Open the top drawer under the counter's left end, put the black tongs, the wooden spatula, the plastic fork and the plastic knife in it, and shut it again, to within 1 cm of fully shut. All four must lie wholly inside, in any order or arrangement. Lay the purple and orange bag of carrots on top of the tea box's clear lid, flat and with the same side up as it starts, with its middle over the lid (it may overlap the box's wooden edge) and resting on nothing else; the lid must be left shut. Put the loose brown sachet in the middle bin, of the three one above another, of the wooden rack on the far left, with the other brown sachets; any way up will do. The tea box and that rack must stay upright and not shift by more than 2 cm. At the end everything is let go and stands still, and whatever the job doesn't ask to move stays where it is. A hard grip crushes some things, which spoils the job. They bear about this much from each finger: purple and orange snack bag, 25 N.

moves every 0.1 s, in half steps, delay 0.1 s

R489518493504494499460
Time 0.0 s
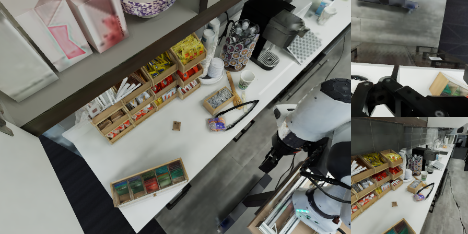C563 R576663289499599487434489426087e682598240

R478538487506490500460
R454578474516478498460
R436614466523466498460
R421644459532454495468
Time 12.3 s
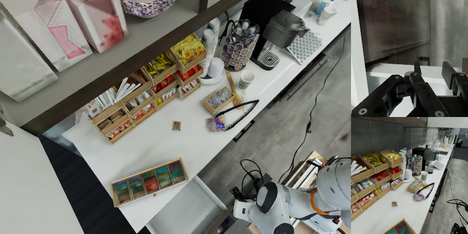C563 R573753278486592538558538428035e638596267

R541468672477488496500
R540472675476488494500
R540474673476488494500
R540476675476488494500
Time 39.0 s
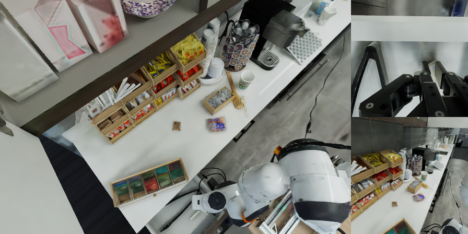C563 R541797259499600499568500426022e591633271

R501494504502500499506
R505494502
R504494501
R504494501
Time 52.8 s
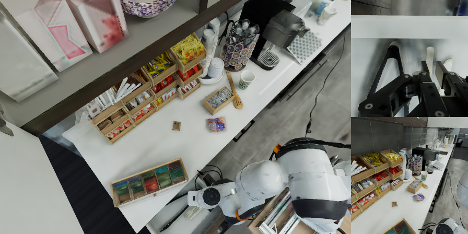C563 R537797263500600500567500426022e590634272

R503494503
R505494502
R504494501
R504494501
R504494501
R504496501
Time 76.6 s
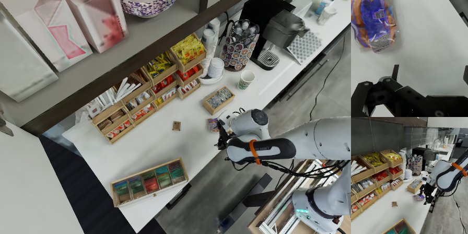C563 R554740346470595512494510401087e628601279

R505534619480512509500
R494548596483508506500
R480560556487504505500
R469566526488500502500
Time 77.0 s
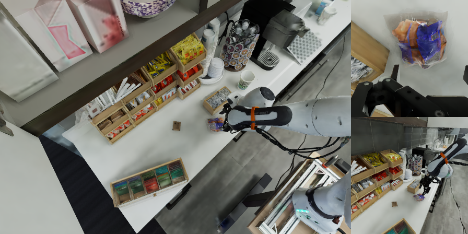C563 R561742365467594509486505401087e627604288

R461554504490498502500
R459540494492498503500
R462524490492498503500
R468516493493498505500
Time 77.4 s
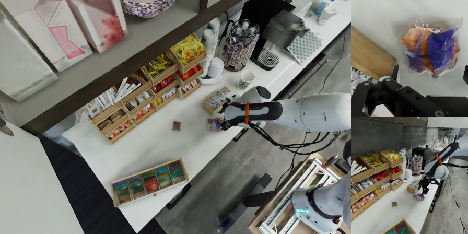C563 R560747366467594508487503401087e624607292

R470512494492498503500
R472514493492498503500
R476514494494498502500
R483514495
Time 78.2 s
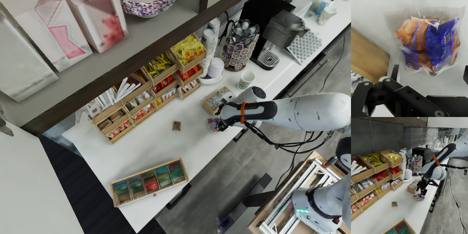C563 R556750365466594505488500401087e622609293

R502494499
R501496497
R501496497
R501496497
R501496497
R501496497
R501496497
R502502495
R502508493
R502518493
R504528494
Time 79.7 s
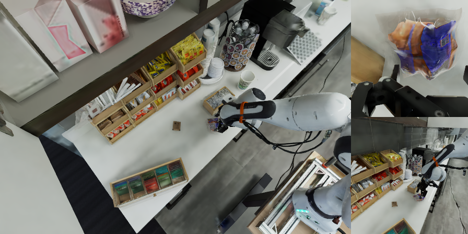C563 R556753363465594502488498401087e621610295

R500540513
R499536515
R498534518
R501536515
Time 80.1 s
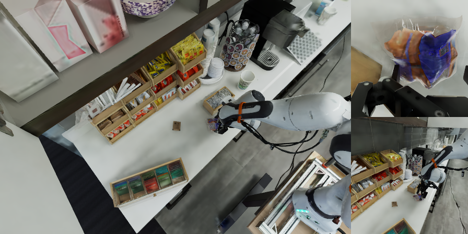C563 R556755363464593503488498401088e620612296

R503538514
R504540511
R504542511
R505542509502502495500
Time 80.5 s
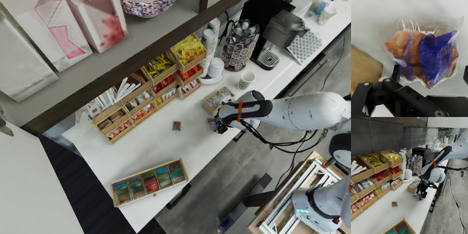C563 R556756363463593503488499401088e620612297

R505542509502502495500
R505542509502502495500
R505540509502502495500
R505540509502502495500
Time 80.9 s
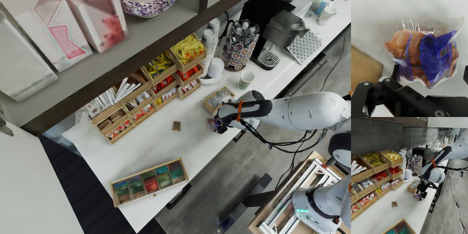C563 R556756363463593503488499401088e620613297

R505540509502500495500
R507538508502500495500
R506532504
R503518503
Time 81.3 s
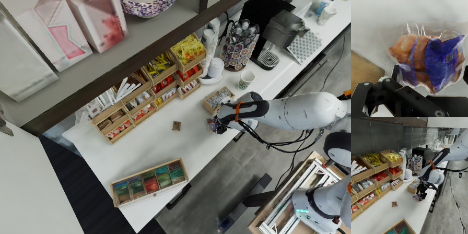C563 R557762364466594503488499401088e618614298

R496492506
R500500500
hold
hold
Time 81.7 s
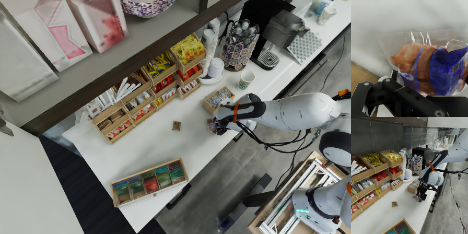C563 R557762364466594505488500401088e617616299

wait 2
R499498498
R499496498
R496496499
R491494499
R493494498
R493494498
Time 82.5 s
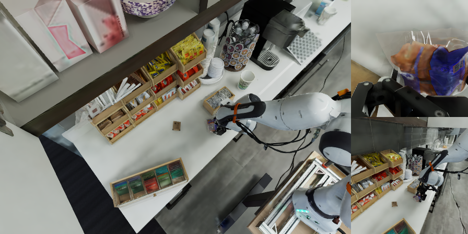C563 R556762364465594505488501401088e617616300

R495494498
R495494498
R495494498
R495494498
R495494498
R495494498
R495494498
R495494498
R495494498
R495494498
R495494498
R495494498497500499493
R495492498497500499493
R497494497497500499494
R500498494
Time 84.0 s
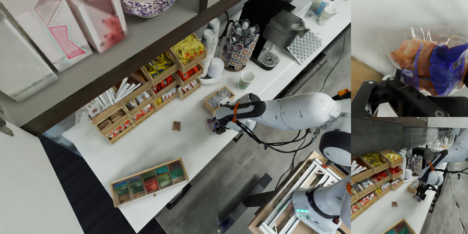C563 R556762365465594505488501401081e617616300

R501482491
R500464487
R500444483
R499422479
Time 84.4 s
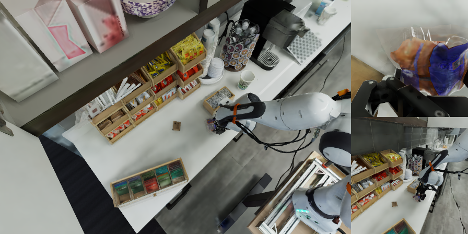C563 R555762365466594505488501401081e617616299

R500414477
R503410473
R507422474
R512436474
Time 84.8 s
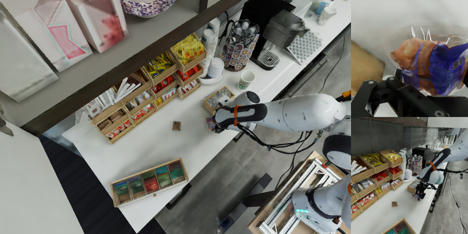C563 R553756365467594505488502401081e618614297

R515448476
R515456477
R513458478
R511458479
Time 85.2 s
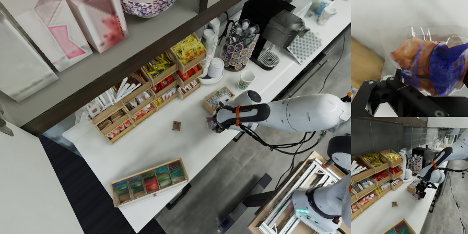C563 R554755364467594505488501401081e619612295

R507456485
R501458491
R497462497
R494474502
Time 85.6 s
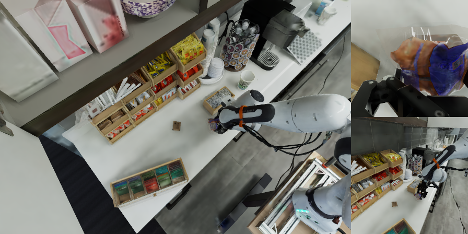C563 R556751361466594503488499401081e622609293

R495488504
R497500503
R498508505
R498510505
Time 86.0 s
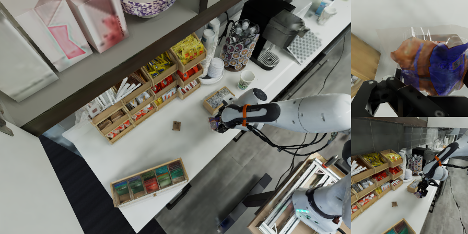C563 R556749361465594504488499401081e623608292

R498510505
R496510506
R496510506
R496508506
R494506506
R495502508
R494500506
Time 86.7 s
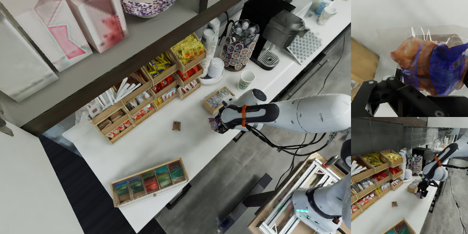C563 R556750361466594503488499401081e623608292

R496500506
R497500503
hold
hold
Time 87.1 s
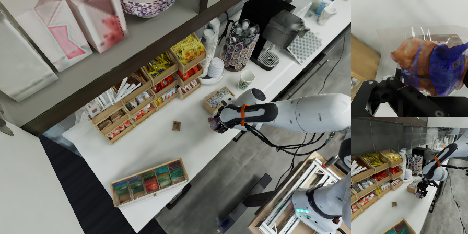C563 R555750362466594504488499401081e623609293

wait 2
R499474498502498499500
R496450495
R474412469500494500500
R452376443499492503500
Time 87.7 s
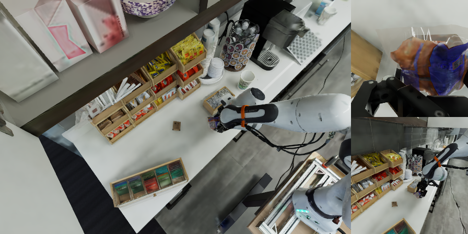C563 R554747362467594505489501401081e624607291

R419380395497488503500
R399396362494486502500
R392430337494484500500
R390460332495484498500
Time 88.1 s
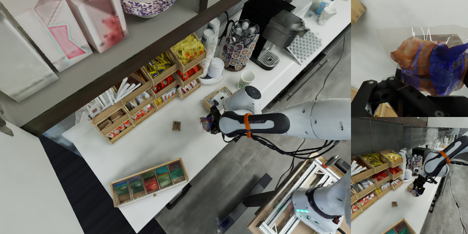C563 R534731345465594503497502400081e626603282

R391476335495484498500
R388482345497484497500
R381480356497484499500
R373482363497486499500
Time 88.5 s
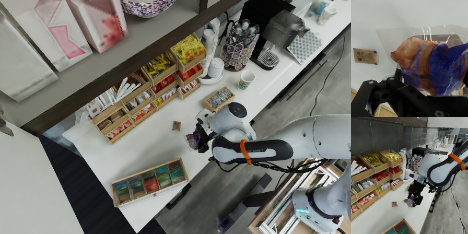C563 R519728322465594499505501400081e624603277

R370486366497486499500
R368492367499486496500
R373500374499488496500
R378508381498488494500
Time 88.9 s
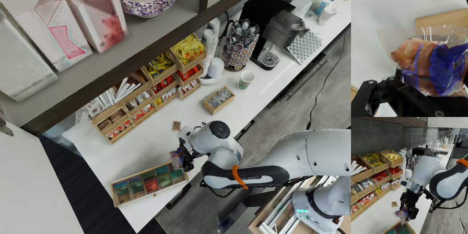C563 R497724298464593496514501401081e616606272

R403534410498492494500
R426556438498496494500
R458562473
R478558493
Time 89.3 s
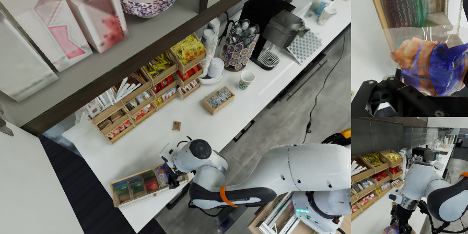C563 R487729287465594494517500401081e609611269

R489542506
R492528507
R494514506
R496506506
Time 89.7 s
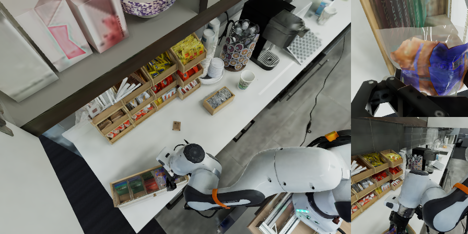C563 R486735287467594494517500401081e605615269

R497502503
R497500503
hold
hold
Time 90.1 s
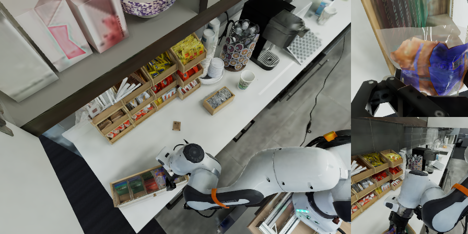C563 R485735287467594494516500401081e604615270

hold
hold
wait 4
R501500502500500500507
R503498501500500500506
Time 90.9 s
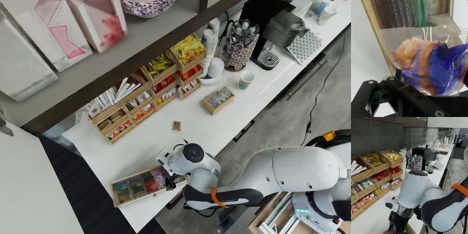C563 R485735287467594494516500401085e604615270

R503498501500500500506
hold
hold
hold
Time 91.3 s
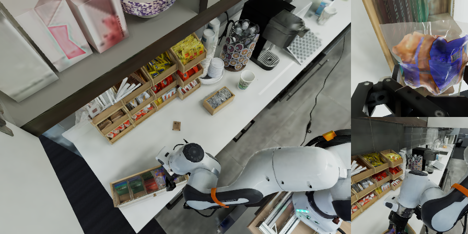C563 R485735288466594494516500401087e605615270

R502480499
R502460499
R502434499
R508414499
R519410523499508496469
R530414549501516496469
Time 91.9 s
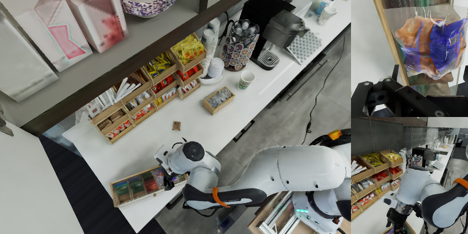C563 R483726288464593495515500401085e607613270

R541458589501540497472
R549500616504562499483
R556534624504576499492
R552550619507584502500
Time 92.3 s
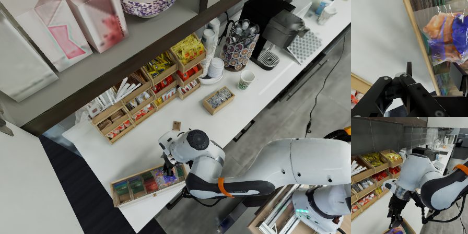C563 R486722305464593505490501401057e609611270

R542552610508586504500
R534550605508586505500
R528548605509586507500
R525544608509588507500
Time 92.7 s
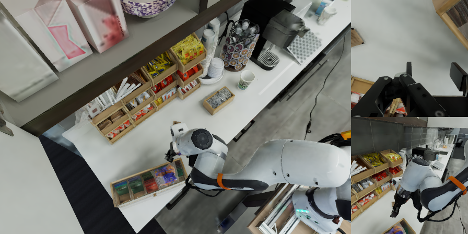C563 R493729322469592523448503415056e606614267

R521542611511588507500
R516540615513588506500
R515542618513588506500
R516544620512588504500
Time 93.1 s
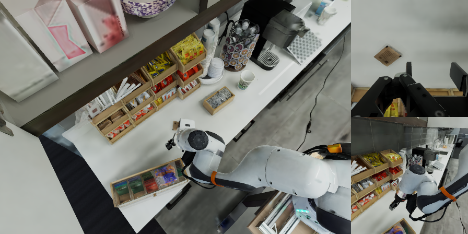C563 R498736339479590538416503446056e598622262

R511554613510584505500
R509560605510580505500
R502570582510570503500
R497576563507560502500
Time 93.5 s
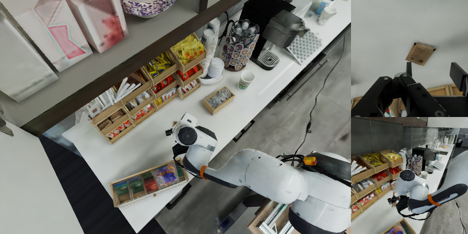C563 R503744355495588547401502485056e590634260

R490566538507544502500
R487554522504534501500
R484528510502520499500
R486508503500512500500
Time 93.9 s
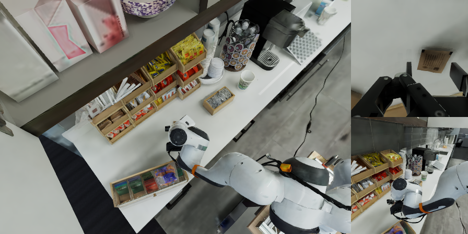C563 R503755360503586550400501504056e584645261

R487494500500506500500
R490488497
R494488496
R496490495
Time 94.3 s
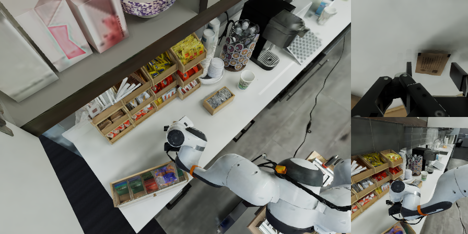C563 R502755361504586551400500507056e583648261

R496492495
R498496494
hold
hold
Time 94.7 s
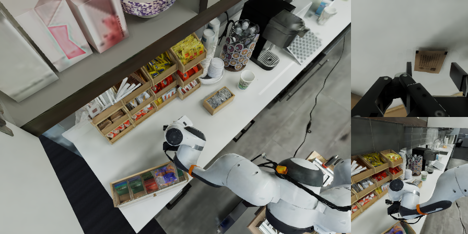C563 R501754361504587550400501508056e583648261

hold
hold
hold
hold
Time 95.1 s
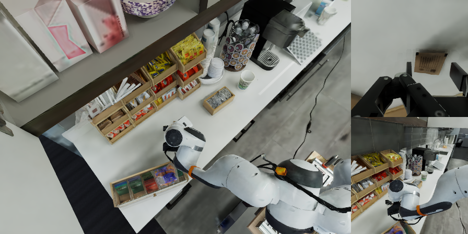C563 R501755360505586550400501508056e583649260

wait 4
R500504500
R498510501
R498516501
R498522501
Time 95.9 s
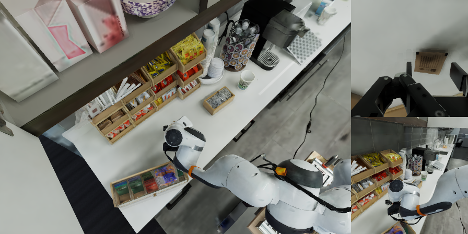C563 R502755361505586550400501507056e583649260

R498526501
R496528499
R492526501
R489522500
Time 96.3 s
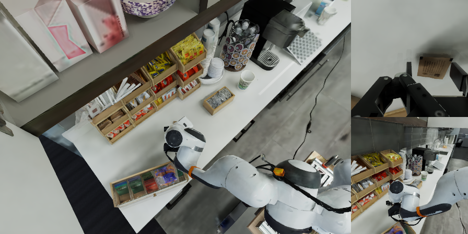C563 R503758360506586550400503507056e583650260

R488516502
R486510503
R486508503
R486506503
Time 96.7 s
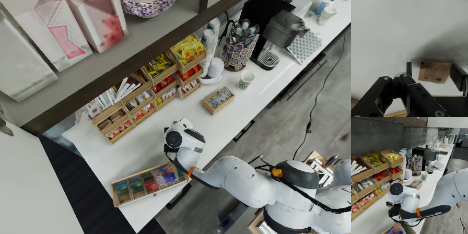C563 R503759360506586550400503507056e582651260

R489508504
R491506505
R496506506499502503460
R497504503500502500460
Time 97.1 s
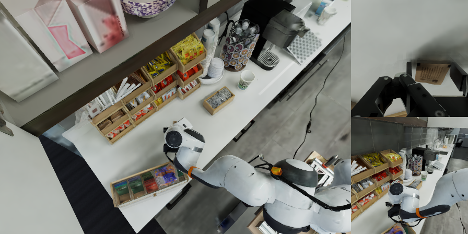C563 R502760361505587550400502507054e582652261

R498502501500502500460
R504504499500502500460
R505504496499502498460
R505504496499500498460
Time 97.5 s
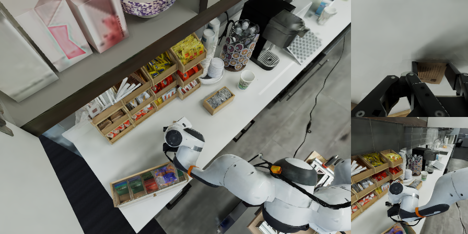C563 R501759361504587550400501507043e582652262

R505504496
R505504496
R505504496
R505504496
R506504498
R505504496
R506504498
R506504498
R506504498
R503480497500492500490
R501458497502484499490
R486410490503462501490
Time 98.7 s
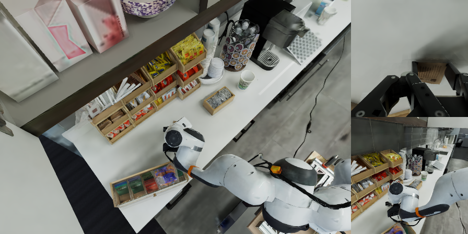C563 R501759361504586550400502506043e583650262

R471362485504444505490
R445330471505426507490
R429316458503416509490
R412330445501410508490
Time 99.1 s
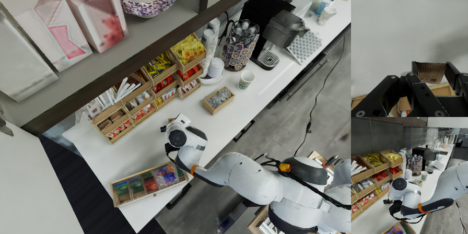C563 R492743360488584553403502475043e586642263

R401348438501406508490
R390362442503406509490
R383366449508406510490
R372366457510408511490
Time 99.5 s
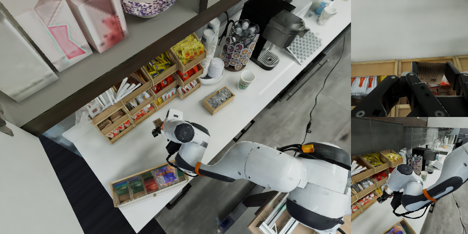C563 R475726348463584540425499434043e592630270

R360364461512410510490
R360384489521434522490
R365412515524458532490
R388452539526484537490
